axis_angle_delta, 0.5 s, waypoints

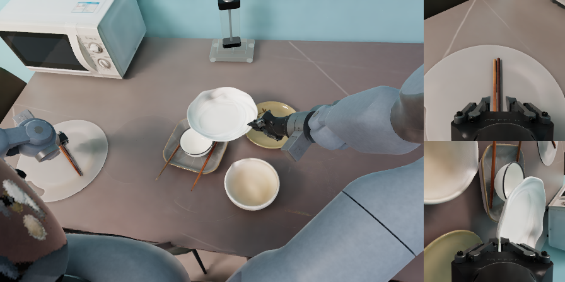R 534 -206 122, 48 62 -63, 28 57 77, 5. L 493 445 55, 40 40 -82, 71 -71 0, 27. Camera 9 -211 858, 53 13 -84, 7 -99 -11

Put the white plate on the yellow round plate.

right position: 0.3 -14.0 -4.9; rotation: -0.11 -0.06 -0.99 21.2; gripper: 0.0
left position: 0.0 0.0 0.0; gripper: 2.8
